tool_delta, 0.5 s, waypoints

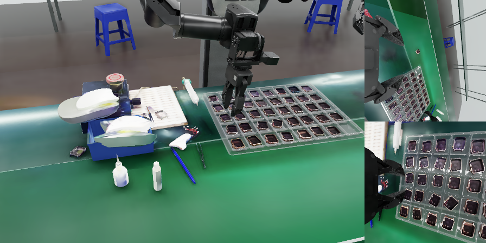R 169 596 862, -12 99 -4, 35 0 -94, 46. L 724 403 1068, -10 59 -80, -99 2 15, 92. Camera 650, 0 60 80, 100 0 0

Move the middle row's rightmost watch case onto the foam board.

R500499537500515504464
